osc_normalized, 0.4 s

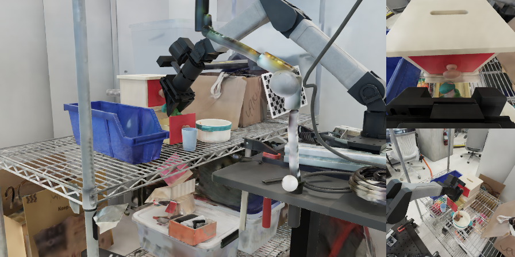R 603 69 101, 71 -2 -70, -3 -100 0, 33. Camera -223 885 283, 66 -73 -20, -74 -67 0

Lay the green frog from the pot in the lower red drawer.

[0.074, 0.006, -0.095, -0.011, -0.064, 0.014, 0.73]
